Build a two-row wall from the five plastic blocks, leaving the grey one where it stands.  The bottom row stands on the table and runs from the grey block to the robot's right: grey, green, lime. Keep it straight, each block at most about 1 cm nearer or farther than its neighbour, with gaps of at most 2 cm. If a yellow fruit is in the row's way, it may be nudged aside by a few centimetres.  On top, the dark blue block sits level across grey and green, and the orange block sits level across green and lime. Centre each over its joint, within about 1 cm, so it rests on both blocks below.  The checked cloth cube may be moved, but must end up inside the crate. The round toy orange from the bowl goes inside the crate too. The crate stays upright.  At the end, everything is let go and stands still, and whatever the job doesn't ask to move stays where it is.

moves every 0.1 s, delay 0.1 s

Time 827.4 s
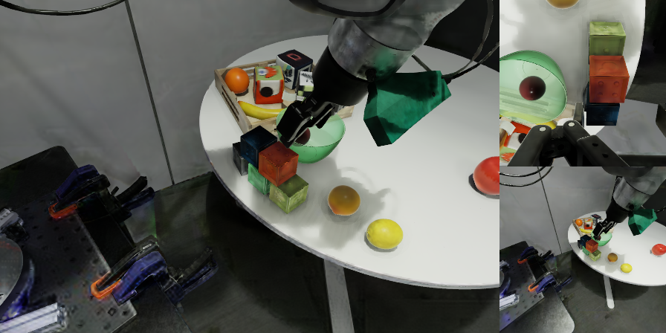C545 R521583350476593528424500434072e448448302

hold
hold
hold
hold
hold
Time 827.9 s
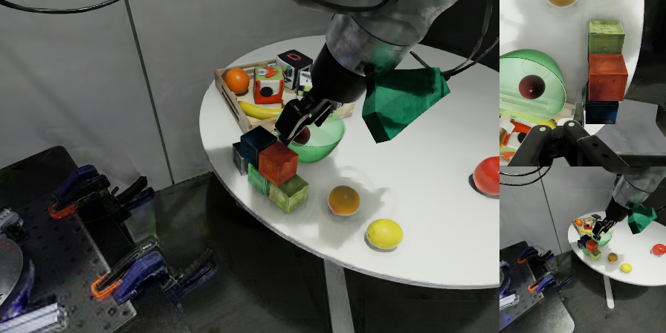C545 R520583350476593528424500434072e447447302

hold
hold
hold
hold
hold
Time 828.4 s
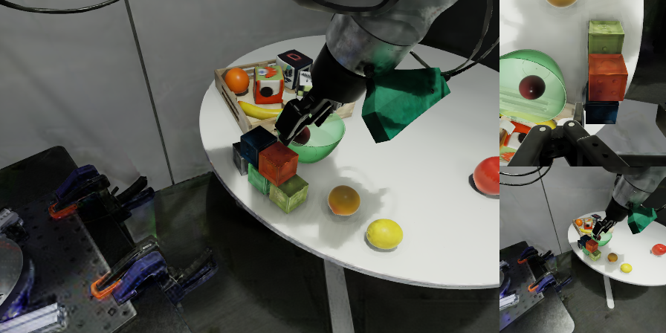C545 R520583350476593528424500435072e447447302

hold
hold
hold
hold
hold
